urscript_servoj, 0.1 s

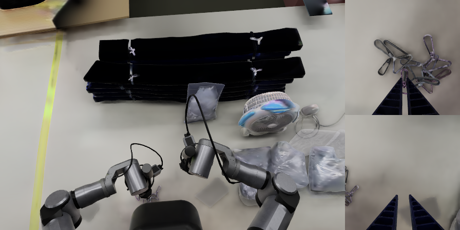R joints -54 -50 44 -117 -57 94 -37, 374 -144 139, 27 8 -96, 24 -97 -1, 22. L joints -52 37 -61 -102 53 88 72, 306 90 20, 3 -4 -100, -80 -60 0, 10. Camera 50 -44 1299, 44 -2 -90, -8 -100 -1
servoj([-0.9435, -0.8688, 0.7633, -2.0396, -0.9982, 1.6468, -0.6534]) # right
rq_move(201) # right
servoj([-0.9094, 0.6486, -1.0640, -1.7889, 0.9196, 1.5346, 1.2514]) # left
rq_move(231) # left

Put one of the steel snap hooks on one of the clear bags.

rq_move(204) # right
servoj([-0.9114, 0.6508, -1.0574, -1.8026, 0.9246, 1.5469, 1.2459]) # left
rq_move(255) # left
